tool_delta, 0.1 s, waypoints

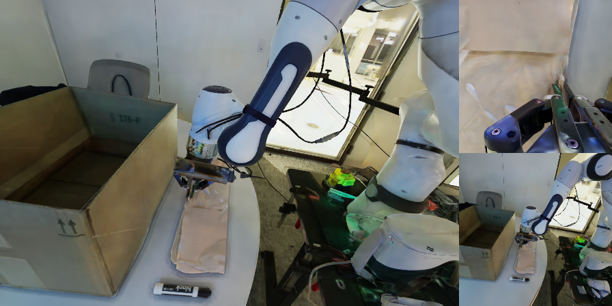R -65 449 447, -16 99 -1, -98 -16 -8, 9. Camera 483, 8 53 85, 99 -14 0

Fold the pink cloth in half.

R499508498499501498491
